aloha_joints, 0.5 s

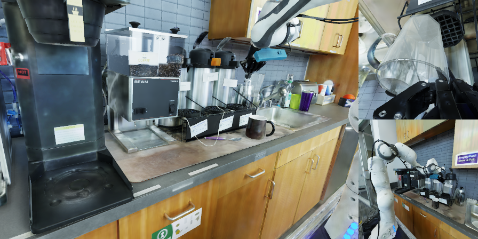R joints -14 -5 -11 -125 -13 151 7, 575 -285 281, 43 -32 -85, 42 90 -13, 7. Camera -32 623 345, 75 -60 -29, -61 -79 6
[-0.246, -0.091, -0.195, -2.178, -0.235, 2.631, 0.119, 0.08]

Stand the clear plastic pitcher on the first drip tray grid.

[-0.222, 0.086, -0.172, -2.026, -0.179, 2.629, 0.072, 0.00]
